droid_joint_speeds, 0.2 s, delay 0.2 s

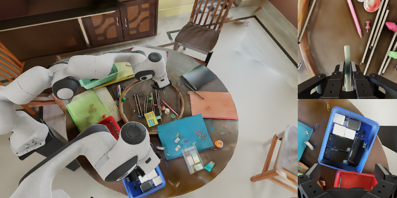R joints 1 -40 -1 -153 0 113 45, 332 -305 317, 0 0 -100, -100 -2 0, 85. L joints -16 65 -12 -50 14 125 39, 777 -11 100, 18 -6 -98, -91 36 -19, 9. Camera 242 -466 1122, 35 38 -86, 74 -67 0

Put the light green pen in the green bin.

[0.00, 0.00, 0.00, 0.00, 0.00, 0.00, 0.00, 0.00, 0.40, -0.49, 0.00, -1.12, -0.14, 0.07, 0.26, 1.00]
